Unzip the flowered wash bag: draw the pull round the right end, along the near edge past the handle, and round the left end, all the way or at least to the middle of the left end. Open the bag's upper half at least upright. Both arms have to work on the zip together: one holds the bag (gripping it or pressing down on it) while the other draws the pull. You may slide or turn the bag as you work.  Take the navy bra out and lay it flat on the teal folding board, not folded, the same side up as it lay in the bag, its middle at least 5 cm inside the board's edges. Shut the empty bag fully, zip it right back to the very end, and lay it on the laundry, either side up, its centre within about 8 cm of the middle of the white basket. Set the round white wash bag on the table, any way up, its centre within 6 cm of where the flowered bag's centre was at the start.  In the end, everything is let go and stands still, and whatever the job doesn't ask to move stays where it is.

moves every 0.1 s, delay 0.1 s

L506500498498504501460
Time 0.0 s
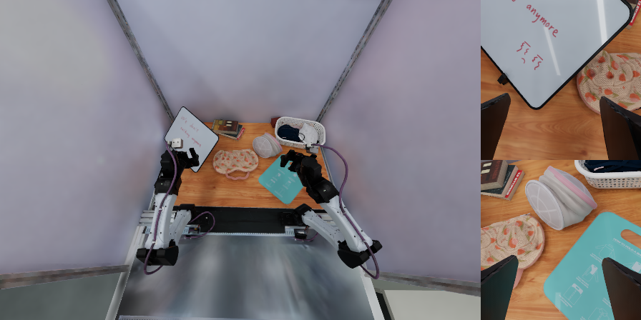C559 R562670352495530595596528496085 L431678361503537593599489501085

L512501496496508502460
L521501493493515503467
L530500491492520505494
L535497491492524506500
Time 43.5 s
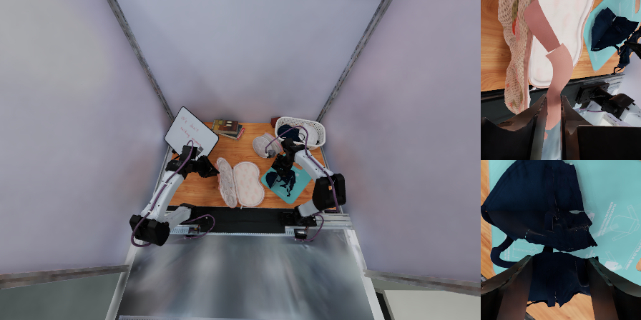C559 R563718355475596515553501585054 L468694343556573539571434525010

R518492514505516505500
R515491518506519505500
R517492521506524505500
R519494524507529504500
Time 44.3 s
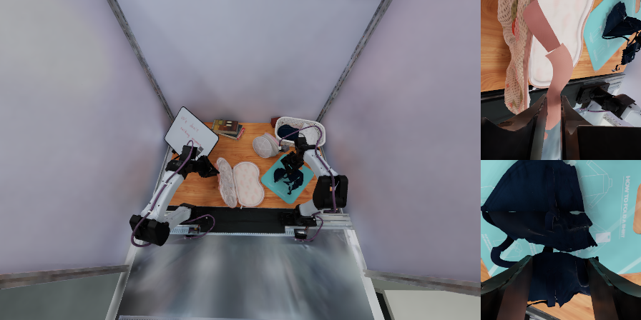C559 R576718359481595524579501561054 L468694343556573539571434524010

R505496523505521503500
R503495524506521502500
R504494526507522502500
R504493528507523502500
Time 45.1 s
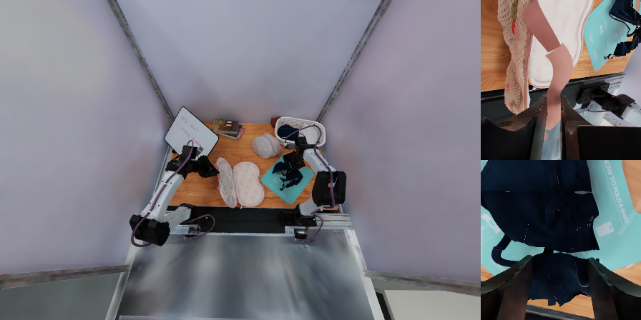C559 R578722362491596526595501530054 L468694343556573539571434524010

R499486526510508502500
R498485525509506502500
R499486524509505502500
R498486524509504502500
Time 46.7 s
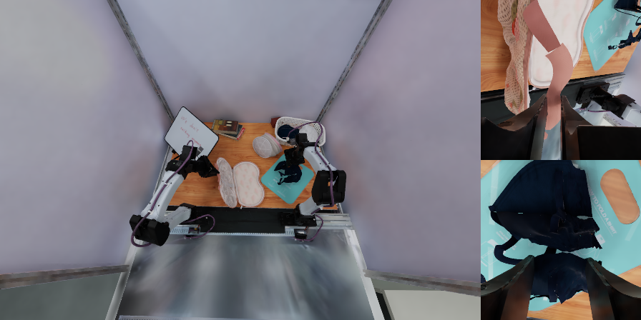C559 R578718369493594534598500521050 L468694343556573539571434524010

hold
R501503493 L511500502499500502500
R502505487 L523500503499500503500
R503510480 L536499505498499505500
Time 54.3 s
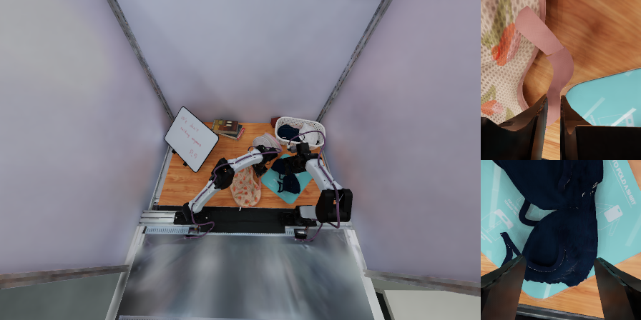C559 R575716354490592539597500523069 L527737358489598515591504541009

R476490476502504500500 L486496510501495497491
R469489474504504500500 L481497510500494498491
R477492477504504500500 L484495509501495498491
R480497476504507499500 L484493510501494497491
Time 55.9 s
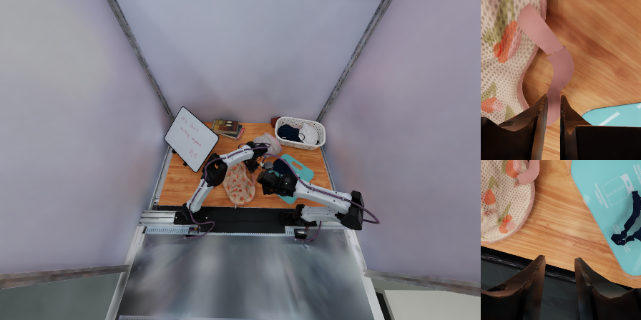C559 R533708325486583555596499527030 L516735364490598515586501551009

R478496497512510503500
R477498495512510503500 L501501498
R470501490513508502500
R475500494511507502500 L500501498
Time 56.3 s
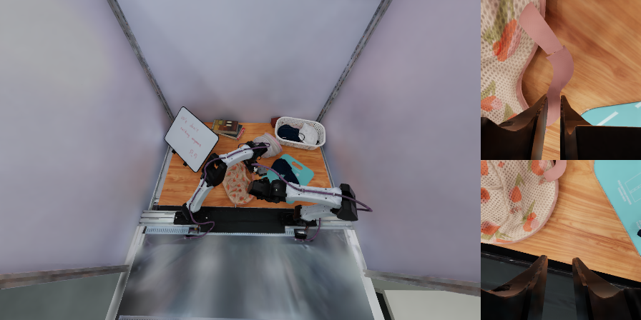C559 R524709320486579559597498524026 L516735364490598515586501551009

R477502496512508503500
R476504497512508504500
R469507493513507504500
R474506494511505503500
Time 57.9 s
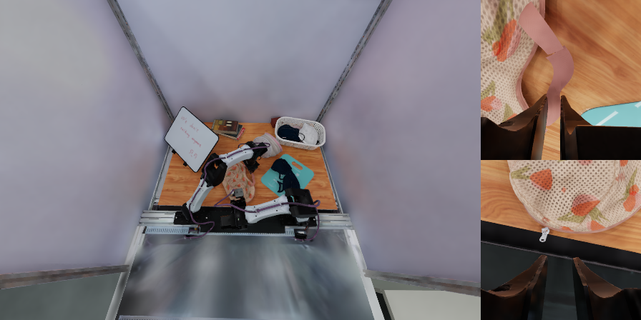C559 R495726304489569571598498518026 L516735364490598515586501551009

R492498505509501502500
R492498504508501502500
R493497505508501502500
R496495506508501502500
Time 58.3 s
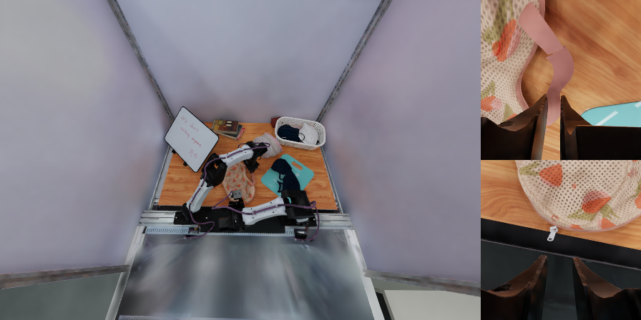C559 R493728303489568572599498517026 L516735364490598515586501551009

R498493507508501502500
R499492508508500502500
R499492507508500502500
R499493508508500501500
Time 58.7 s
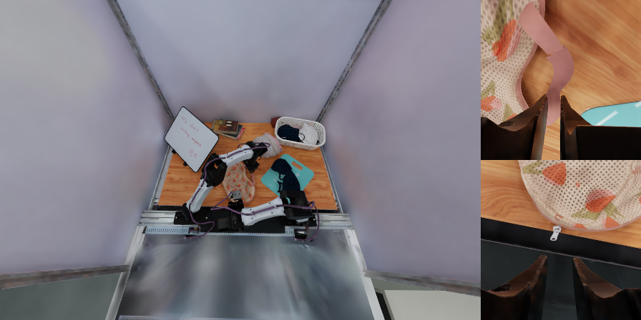C559 R492728303489568573599499517026 L516735364490598515586501551009

R500494507507500501500
R500495506505500501500
R501497504503500500500
R501499502
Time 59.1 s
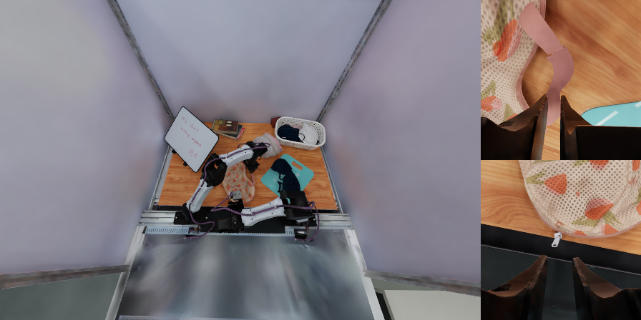C559 R492727304488564576599499517026 L516735364490598514586501551009

hold
hold
hold
hold
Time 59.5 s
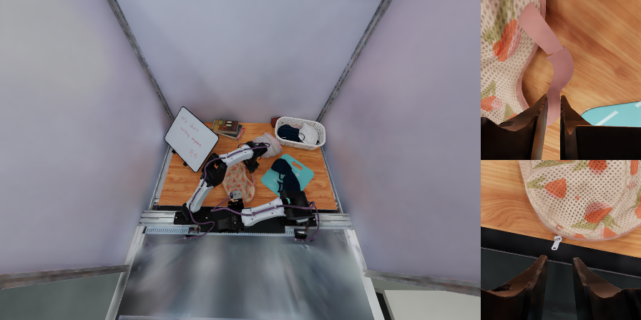C559 R492726305488563577599499517026 L516735364490598514586501551009

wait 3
R499507500499505500512
R498513500499509500512
R495522500498516499509
R494527501498519499500
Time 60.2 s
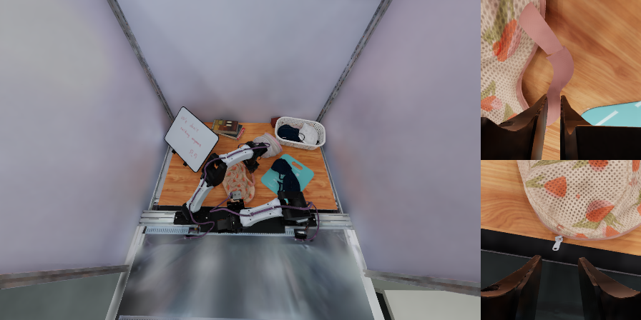C559 R491728304491563577599499513038 L516735364490598514586501551009

R497521502498517500500
R502518503498515500500
R505513506497513500500
R503509506497510500500
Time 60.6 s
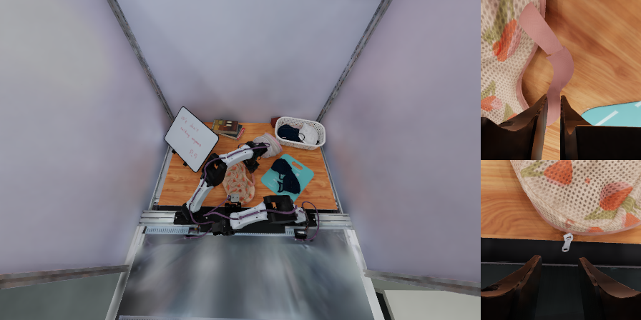C559 R488735304500562578600499500038 L516735364490598514586501551009

R505509508497507499500
R506507509497505498500
R505505507497504498500
R505506508497503498500
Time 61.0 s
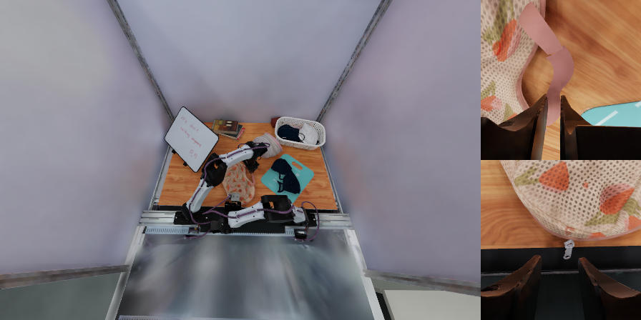C559 R488737306504562578600500495038 L516735364490598514586501551009

R505506509497502498500
R505506508497502498500
R507506506497501498480
R509505503497501498480
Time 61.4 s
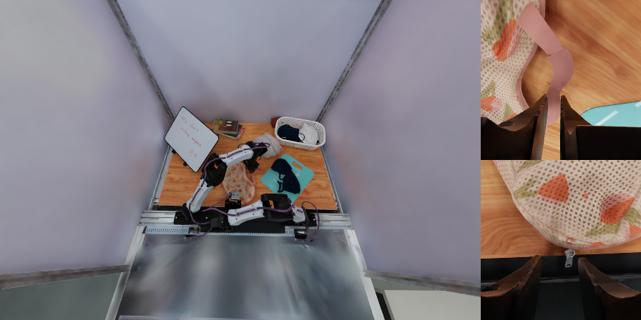C559 R488737309505562578600501493035 L516735364490598514586501551009

R510505502497501498467
R508503501497501499481
R507502501497501499489
R507501501497501499490
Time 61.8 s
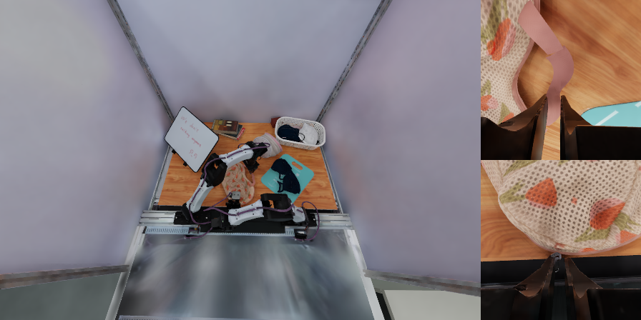C559 R489738309506562578600500493010 L516735364490598514586501551009

R507501501497501499490
R507501501497501499490
R507502501497501499490
R507501501497501499490
R506501501497501499490
R504501500497501499490
R503501500497501499490
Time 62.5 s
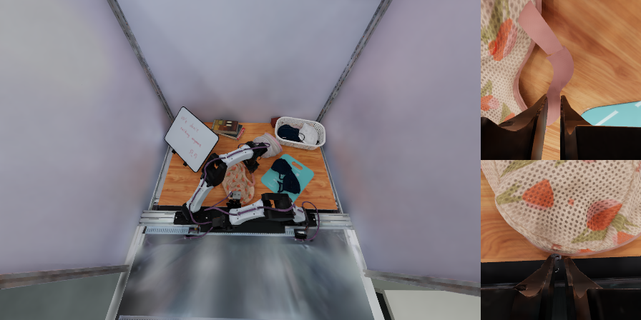C559 R490738309506562578600500493010 L516735364490599514586501551009

R503501499
R502501499
R502501499
R501501499
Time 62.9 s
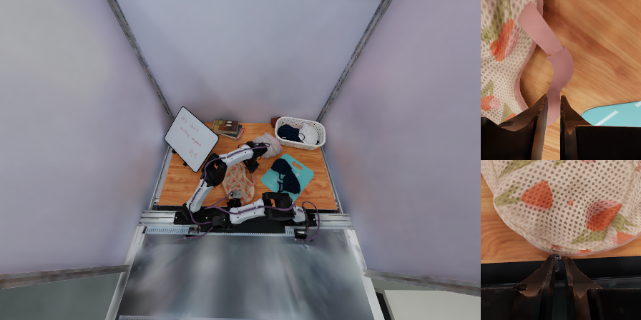C559 R490738309506564577600500492010 L516735364490599514586501551009

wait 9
R501499500 L495495498501499500491
R501496500 L490490496501498500491
R501494500 L479486491501494500491
R501492500 L473481489501490498491
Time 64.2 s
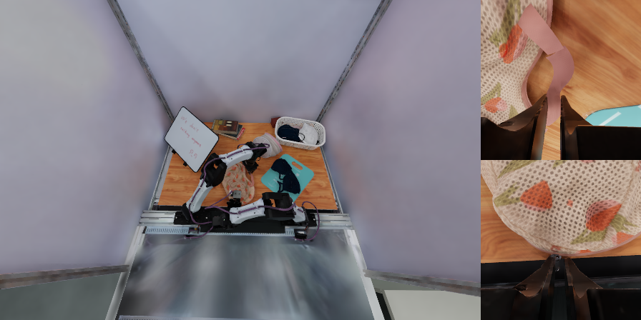C559 R491738309507564576600499492010 L513736362488598514586503551010

R500492500 L468485487501489498491
R500492501 L464492485501490499491
R499492501 L469505488500493500491
R498492502 L475513493500496501491
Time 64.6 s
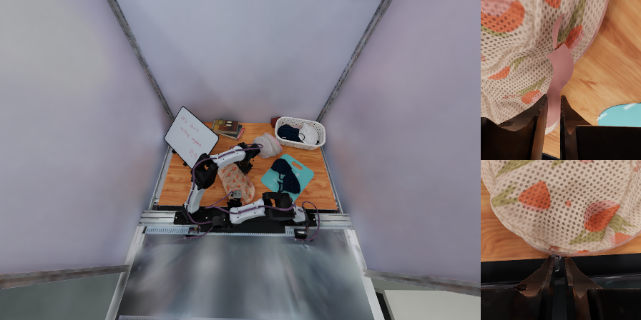C559 R491738309507565576600498492010 L504732358490598514581500559010

R498492502 L485517500499499502491
R497491502 L488521502498502504491
R497492502502495501490 L489520502497502505491
R496492501502491501490 L488520501497502505491
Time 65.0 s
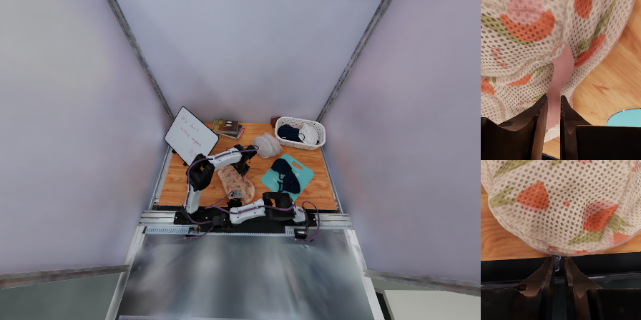C559 R491738309508566575600498492010 L502732357491599514579498561009

R503493500502489501490 L487520501498503505491
R510496499502489502490 L487520500498505504491
R517498499502488502490 L484521499498507504491
R520499499502487502490 L482521498498509505491
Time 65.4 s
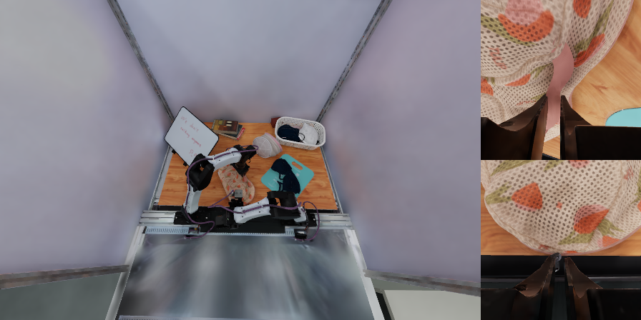C559 R495737308503566575600497499010 L502733357492599515579497561009

R518499501502482503490 L482521497498510506491
R515499502502478503490 L481521496498511507491
R512499503502474503490 L480521496497511508491
R508499504503472503490 L478521496497512508491
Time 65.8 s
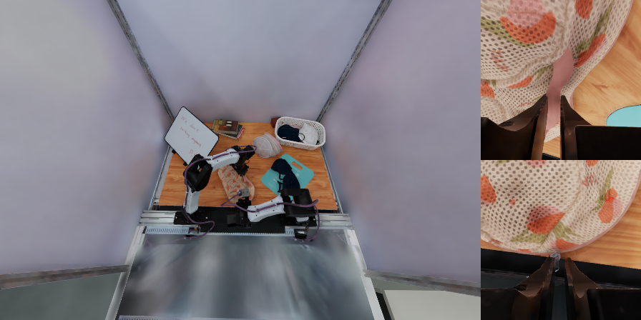C559 R504737309492567574599497514010 L501733357496599516580494559009

R504500506503474504490 L477521495497513509491
R501501506502477504490 L476521495497513509491
R497500505502480504490 L475520495496512510491
R494500503501484504490 L475520494496512510491
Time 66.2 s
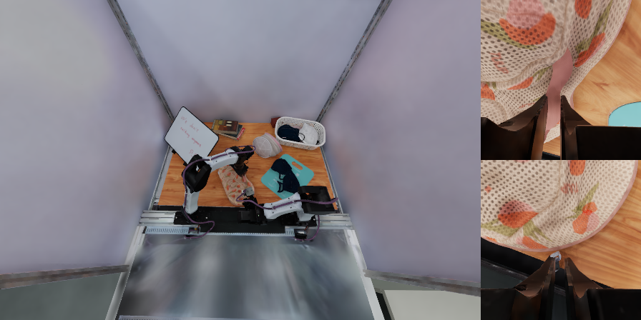C559 R510736311475566571593497536010 L501733357498599517582491557010

R493500503501486504490 L474520494496512511491
R494500504501487504490 L473521493496512510491
R496501506502487503490 L472521493497511510491
R497500506502487504490 L472521492497511510491
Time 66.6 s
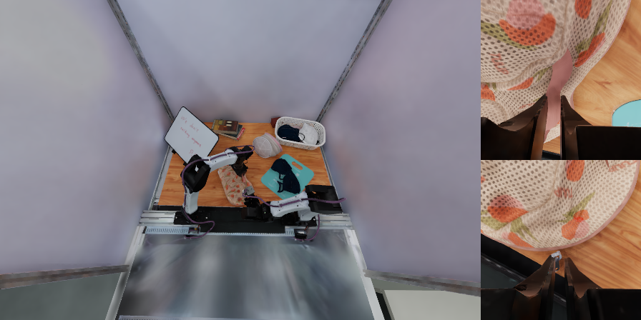C559 R511736312466566567588497548010 L500733357500598517584490554010

R496500505502488504490 L473520493497511511491
R495499504502492504490 L473520493496510512491
R493499502502495504490 L473520493496510512491
R492499501502497504490 L473520493496510513491
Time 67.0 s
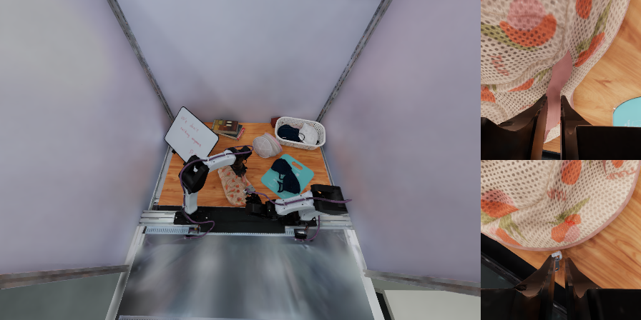C559 R512737314459566563583497556010 L500733357503598518585488552010

R494500501502499504490 L474520493496509513491
R495500501502499504490 L474520494496508513491
R496500502501500504490 L474520494496508513491
R495499502501500504490 L474520494496508513491
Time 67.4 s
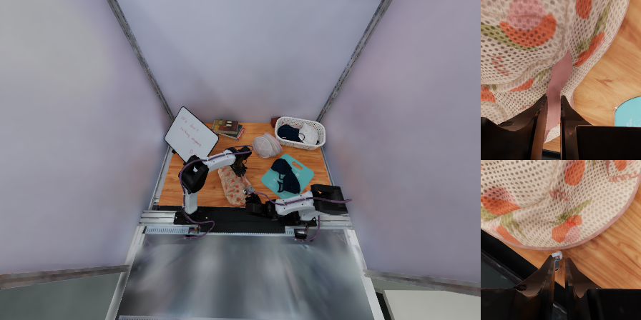C559 R512737313457565563581497558010 L500733356503598518585488551010

R495498501501501503490 L474520494496508513491
R495498501501501503490 L474520494496508513491
R496498501 L474520494496507512491
R496498501 L474520494496507512491
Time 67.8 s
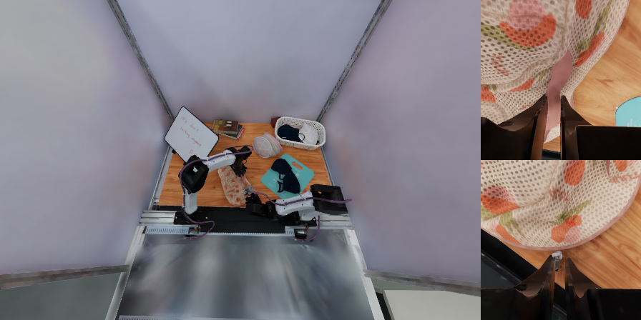C559 R512737313456564563581498559010 L500733356503598518586488550010

R497499501 L475520494496507512491
R498499501 L475520493496506512491
L475520493496506512491
L475520493496506512491
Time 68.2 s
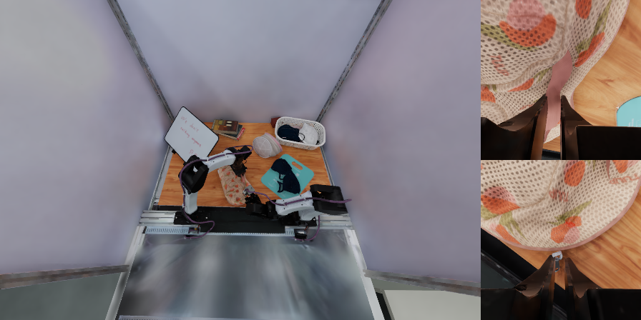C559 R511737314456564563581498559010 L500733356503598518586488550010

L475520493496506512491
L475520493496506512491
L475520493496506512491
R501499507501493501490 L472520492497508511491
R502499512502484502490 L469521490497510510491
R500499517502476502490 L466521489498512509491
R495495517503470503490 L464521488497514509491
